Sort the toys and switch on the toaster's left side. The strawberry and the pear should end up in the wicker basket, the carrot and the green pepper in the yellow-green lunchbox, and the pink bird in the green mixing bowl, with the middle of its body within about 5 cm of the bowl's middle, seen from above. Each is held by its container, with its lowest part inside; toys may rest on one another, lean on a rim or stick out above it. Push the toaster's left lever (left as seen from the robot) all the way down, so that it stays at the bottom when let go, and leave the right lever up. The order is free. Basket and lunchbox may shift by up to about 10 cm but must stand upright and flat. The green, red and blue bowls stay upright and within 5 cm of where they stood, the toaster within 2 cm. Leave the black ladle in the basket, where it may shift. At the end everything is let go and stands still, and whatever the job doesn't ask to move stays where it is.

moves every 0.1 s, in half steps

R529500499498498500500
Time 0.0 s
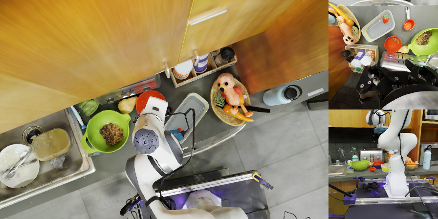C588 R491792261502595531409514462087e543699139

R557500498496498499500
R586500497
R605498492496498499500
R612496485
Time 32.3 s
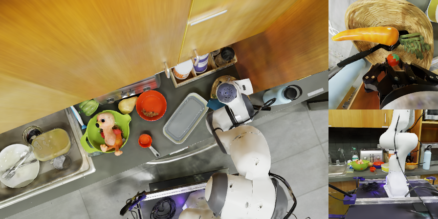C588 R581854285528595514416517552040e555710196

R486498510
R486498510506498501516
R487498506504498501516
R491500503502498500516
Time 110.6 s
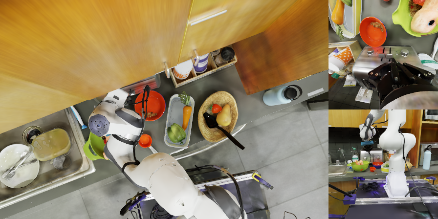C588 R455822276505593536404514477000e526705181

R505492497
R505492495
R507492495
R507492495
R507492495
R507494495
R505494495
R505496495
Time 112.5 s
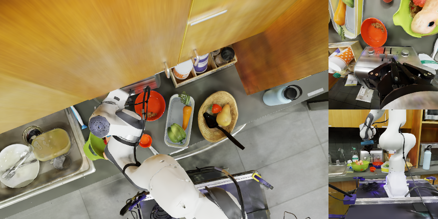C588 R456821275506593536404515477000e526704180

R506554509
R505566509
R500574510
R496576509
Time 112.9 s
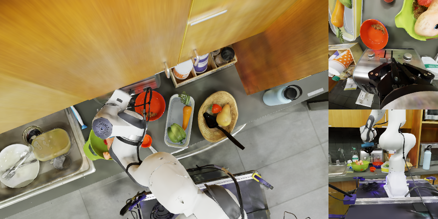C588 R458828275507593537404516478000e525705182

R494576509
R492576509
R492562509
R492564509
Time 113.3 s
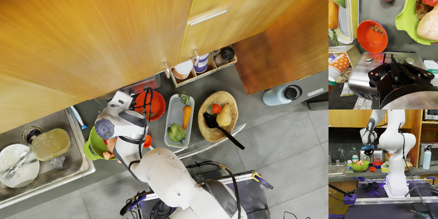C588 R458834274506593537404516478000e524707185

R492562511
R492560511
R492554511
R492550511
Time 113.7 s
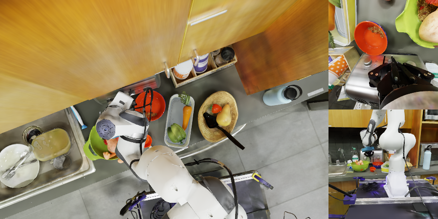C588 R458838274507593537404516478000e522708187

R492548513
R492548513
R492550513
R492552511
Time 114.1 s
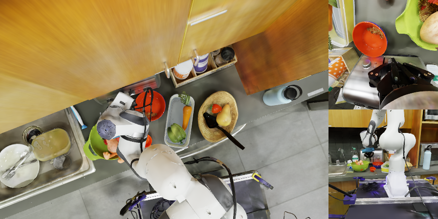C588 R459841273507593537404516478000e522709188

R492548513
R492542513
R492536513
R492532513
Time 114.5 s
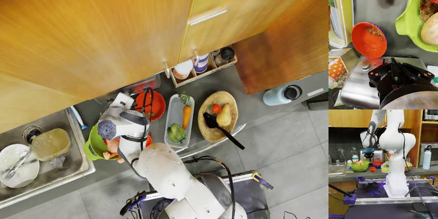C588 R459842273506593537404515478000e521709189

R492532513
R492532513
R492532513
R492532513
R492532513
R493504507
R496476499
R505444470
R515412440
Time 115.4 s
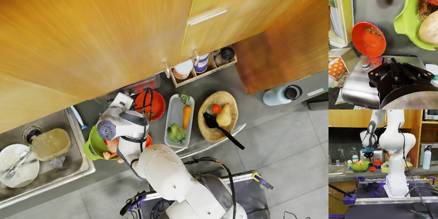C588 R458839272505593537403514478000e523708186

R528392411498502500540
R541382394498500498540
R544396400498500498540
R544414414496500497540
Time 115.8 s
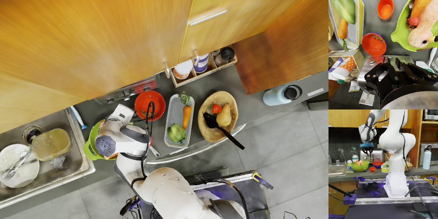C588 R460824260505593538403514479034e530701171

R532448443496500497540
R520476467496500497540
R509496485494498499535
R501504494494500499521
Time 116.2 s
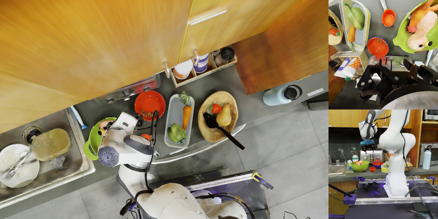C588 R464818255506592539403515479083e535698162

R496504497494500499509
R496502499494500499500
R496502499
R493500503
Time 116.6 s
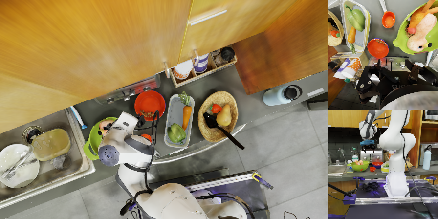C588 R464819254506593537403515479087e535698162

R493498505
R493498505
R493500505
R493502505
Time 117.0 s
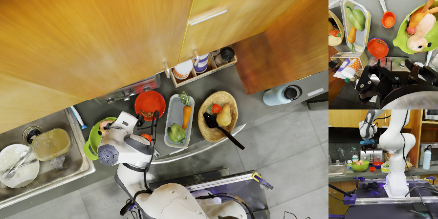C588 R464818254507593536403515479087e535698162

R495504503
R495506503
R498506502
R498504502
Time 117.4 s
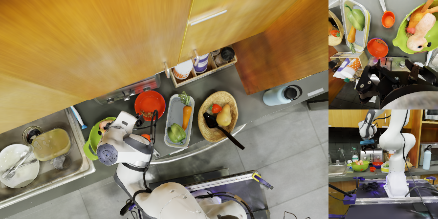C588 R464819254507593536403515479087e535699163

hold
hold
hold
hold
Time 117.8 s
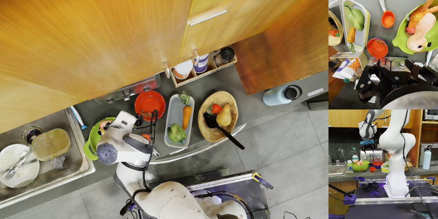C588 R463819255507593536403515479087e534699163

hold
hold
hold
hold
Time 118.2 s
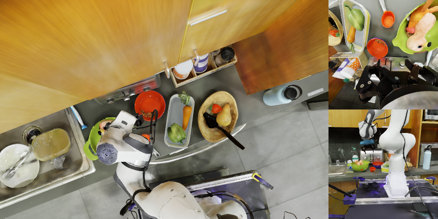C588 R463819255507593536403515479087e534699163

hold
hold
hold
hold
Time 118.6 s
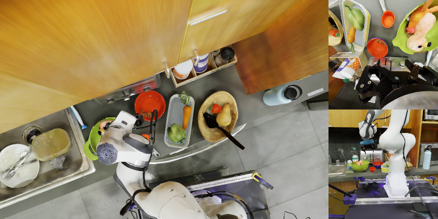C588 R463819255507593536403515479087e534699163

hold
hold
hold
hold
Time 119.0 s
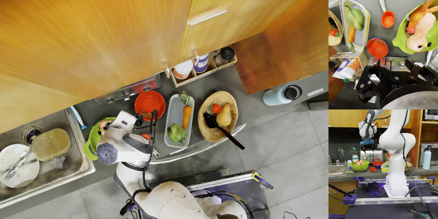C588 R463819255507593536403515479087e534699163

done
